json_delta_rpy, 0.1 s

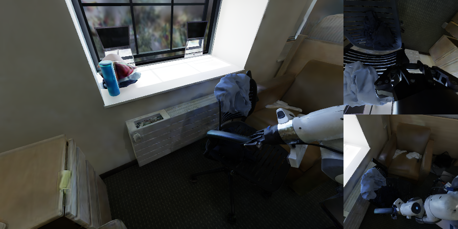R 441 455 -19, 47 28 -84, -52 85 0, 55. Camera 117 871 488, 74 -15 -65, -18 -98 1

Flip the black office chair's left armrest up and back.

{"arm": {"position": {"x": 5.6, "y": 4.1, "z": 11.7}, "rotation": {"roll": 0.1, "pitch": -0.1, "yaw": 0.4}, "grip": 0.17}}
